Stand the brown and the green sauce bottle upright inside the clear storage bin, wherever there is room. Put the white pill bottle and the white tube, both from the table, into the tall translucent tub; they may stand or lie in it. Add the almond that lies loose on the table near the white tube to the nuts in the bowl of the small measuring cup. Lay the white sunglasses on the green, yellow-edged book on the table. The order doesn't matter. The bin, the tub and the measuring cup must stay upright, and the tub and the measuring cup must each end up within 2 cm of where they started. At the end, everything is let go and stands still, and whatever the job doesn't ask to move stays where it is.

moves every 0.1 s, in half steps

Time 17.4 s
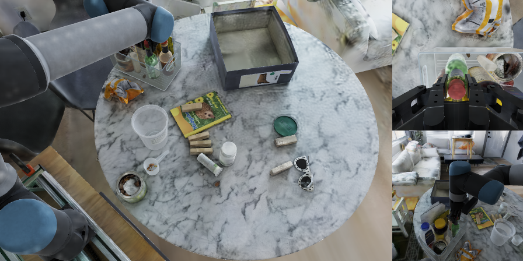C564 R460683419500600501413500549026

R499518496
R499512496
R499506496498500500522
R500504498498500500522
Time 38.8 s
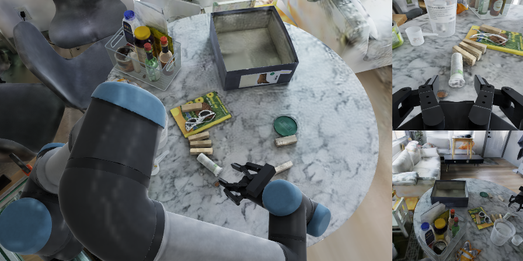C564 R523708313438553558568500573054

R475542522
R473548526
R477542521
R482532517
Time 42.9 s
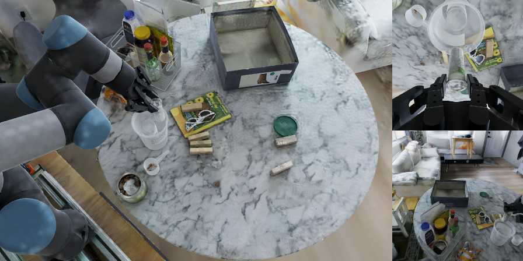C564 R471666350551586497506500600031

R496558501
R498560500
R498558500
R498552500
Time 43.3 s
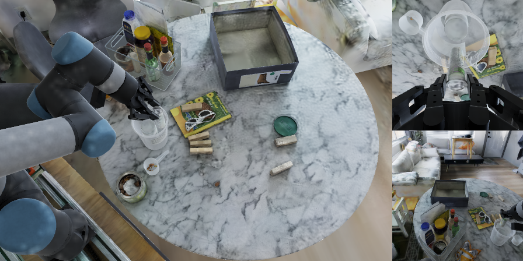C564 R471677350551586497506500600031

R498548500
R498546500
R496546499
R496546499
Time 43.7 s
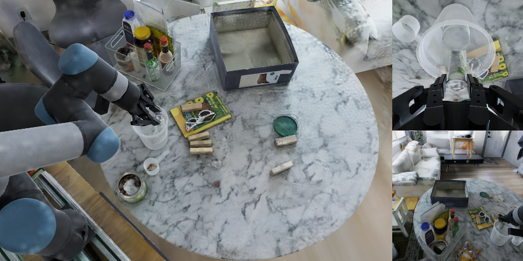C564 R471685350551586497506500600031

R496544501
R496542501
R496534501
R496530499
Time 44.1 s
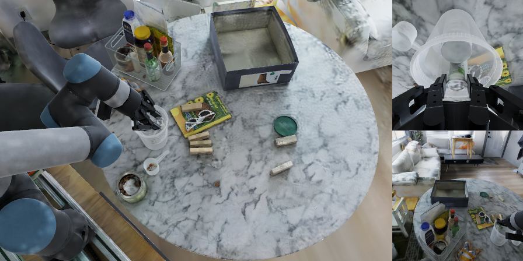C564 R470692350551586497506500600031

R498524500
R498526500
R498516500
R498508500
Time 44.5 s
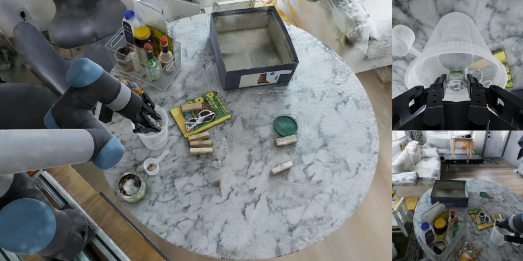C564 R470696350551586497506500600031

R498502500500500500514
R498502500500500500507
R498500500500500500507
hold
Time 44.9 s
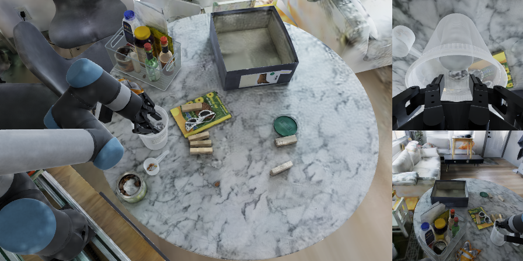C564 R470696350551586497506500600038

hold
hold
hold
R502476500
R502452500
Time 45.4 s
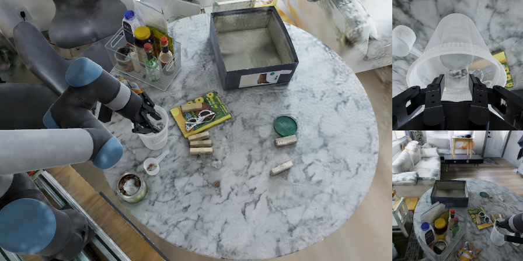C564 R470694350551586497506500600038

R507430495500496502500
R515428490500494502500
R544446468500478512500
R570466448499462520500
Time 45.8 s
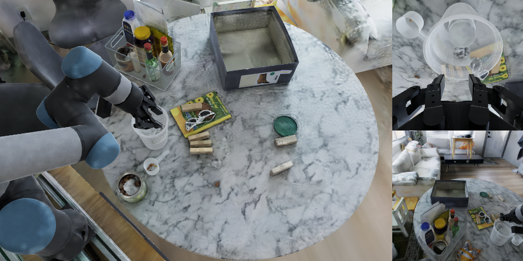C564 R474683347547588501497501600038

R596496422496442533500
R605514413493434535500
R608538406487430538500
R606550407485430534500
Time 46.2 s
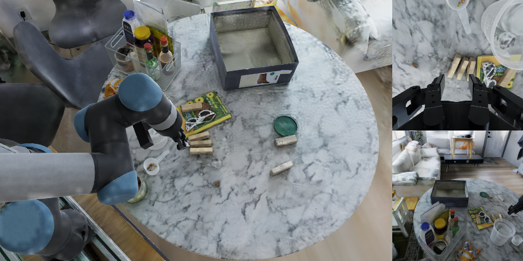C564 R493687331523597510456501590038

R600562405480430533494
R598566404478430531494
R589570411479446523494
R584572418484462516500
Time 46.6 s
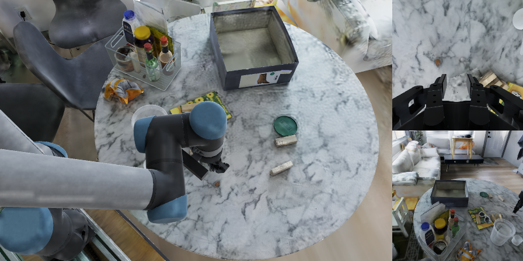C564 R510699314502600502425500566032

R557564444493482507500
R537552463498492502500
R514528484
R507514491
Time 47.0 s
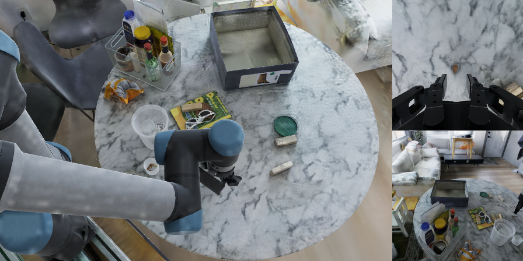C564 R516707308501600500421501561031

R499504496
R499502496
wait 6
R502516500500516502500
R502534500500530502500
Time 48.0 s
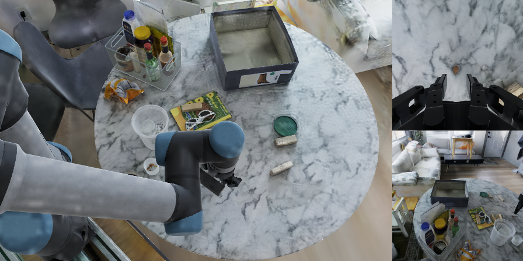C564 R516709308500600500424500565031

R502552498500530500500
R500560498500516500500
R500550498
R498536500
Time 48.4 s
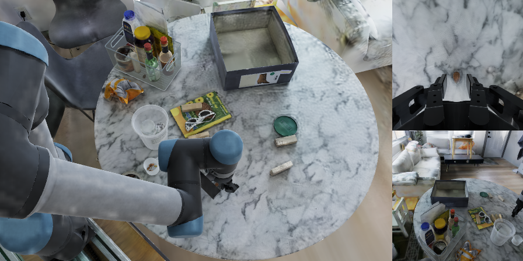C564 R517718308500600500431500573031

R498522500
R498522500
R500514500500502500486
R498506500500502500486
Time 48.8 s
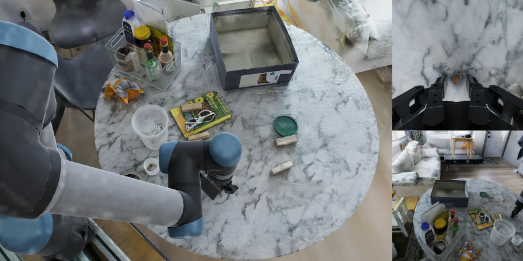C564 R517721308500600500432500573024

R498500500500500500481
R498500500500500500493
R500500500500500500484
R500498500500500500489
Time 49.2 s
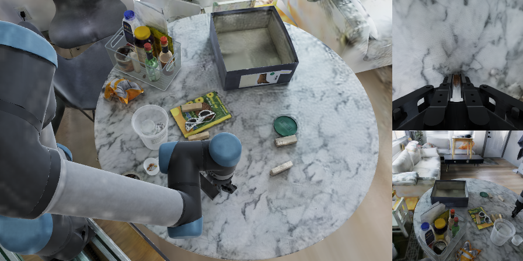C564 R517721308500600500432500573011

R500498500500500500489
R500498500500500500490
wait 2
R500478500
R500456500
R483436506500490500490
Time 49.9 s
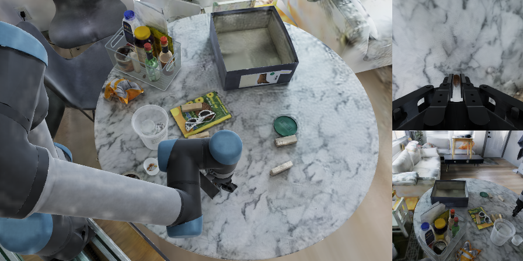C564 R516716308500600500431500573010

R465432511500478500490
R426436520500456498490
R399444528500442498490
R376454535500432500490
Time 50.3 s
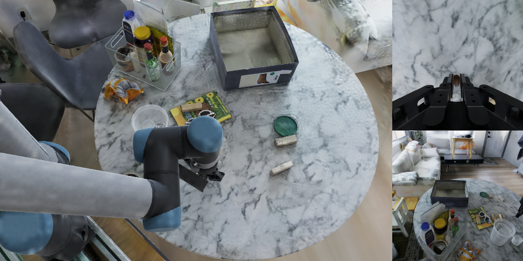C564 R502705311500600500414500551010

R372460536500432500490
R368468536500432500490
R368474536500432498490
R376482535500452500490
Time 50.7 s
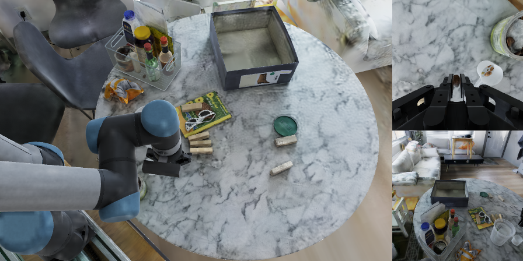C564 R478699318500600500401500511010

R383488532500472500490
R416502524500492500490
R442514516
R475514508
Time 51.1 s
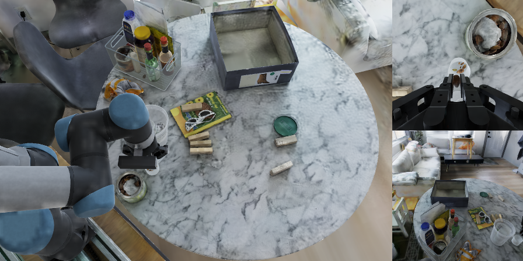C564 R464700322500600500400500504010

R488506504
hold
hold
R498516500
R498534500
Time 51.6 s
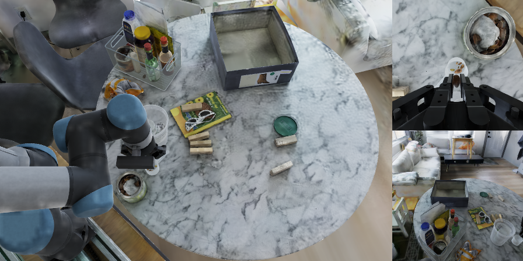C564 R463701322500600500400500503010

R498540500
R498534500
R498526500
R498524500
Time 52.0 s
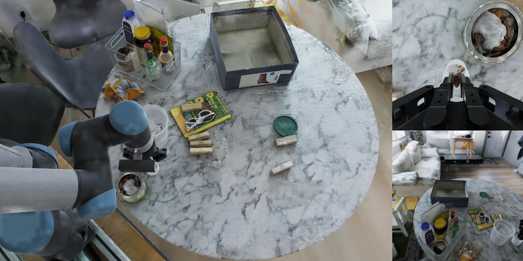C564 R463707322501600500400501503010

R500516500
R500508500
R498504500498500500514
R498502498498500500509
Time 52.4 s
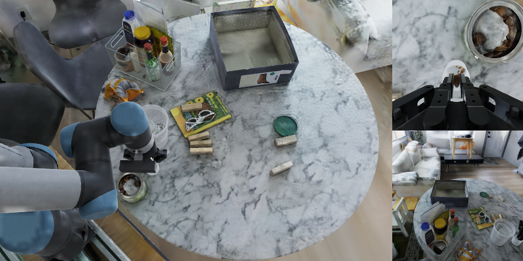C564 R463709322501600500400501503015

R500502500500500500509
hold
hold
hold
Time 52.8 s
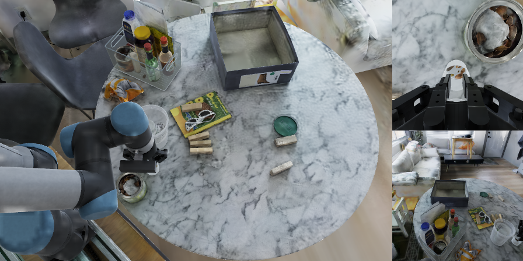C564 R463709322501600500400501503019

hold
R498480498
R498458500
R500422500500500500513
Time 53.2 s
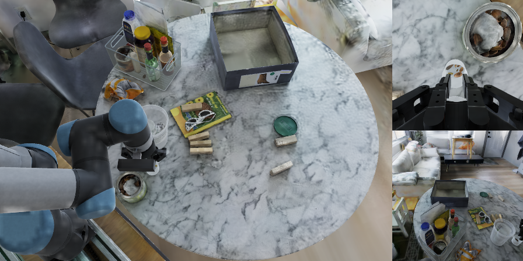C564 R462704322500600500400500503020

R504400501500500500513
R504386499500500500540
R504388499500500498530
R502412500500500498540
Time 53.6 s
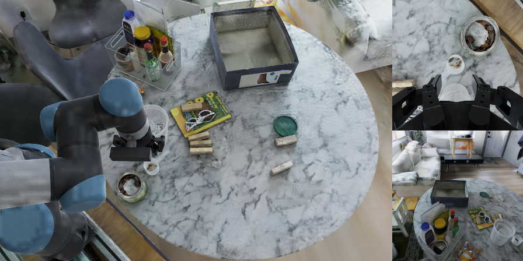C564 R462685322500600500400500503053

R502434502500500498528
R502466502500500500516
R502482502
R502496500
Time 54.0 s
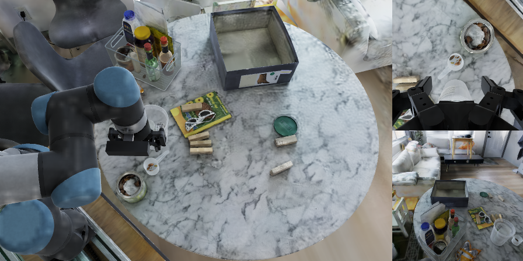C564 R462679322499600499400499503075

hold
R502496500
hold
hold
hold
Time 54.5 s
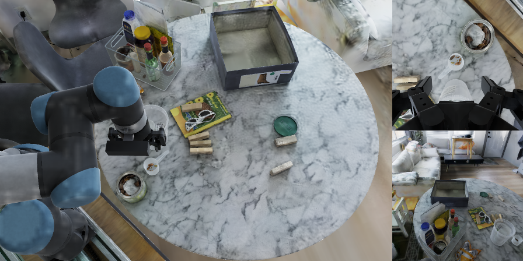C564 R462679322500600500400500503075

hold
hold
hold
hold
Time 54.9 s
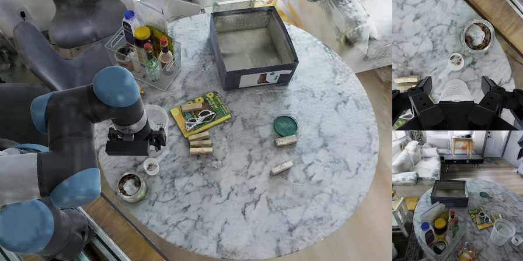C564 R463679322500600500400500503075

hold
hold
hold
hold
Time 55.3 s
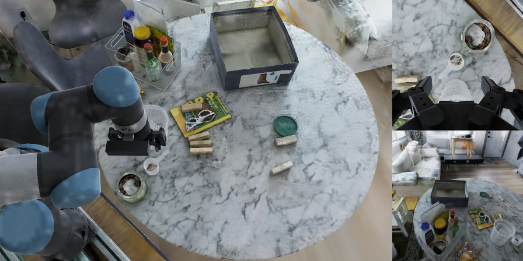C564 R463679322500600500400500503075

hold
hold
hold
hold
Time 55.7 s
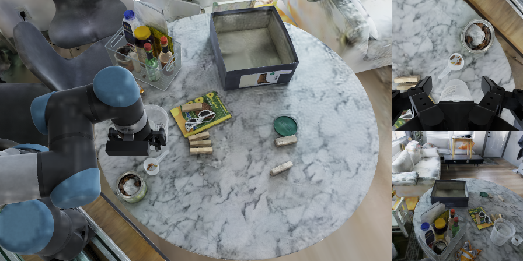C564 R463679322500600500400500503075

done
